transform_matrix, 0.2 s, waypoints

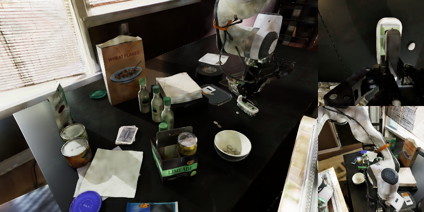R 332 -278 53, 0 -1 -100, 45 90 0, 16. Camera 198 498 541, 51 -63 -59, -79 -61 -4
matrix: -0.896 0.445 0.005 0.332 0.445 0.896 -0.005 -0.278 -0.006 -0.002 -1.000 0.053; gripper: 0.016

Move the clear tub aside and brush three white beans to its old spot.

matrix: -0.894 0.448 -0.004 0.330 0.448 0.894 -0.002 -0.275 0.002 -0.004 -1.000 0.055; gripper: 0.000
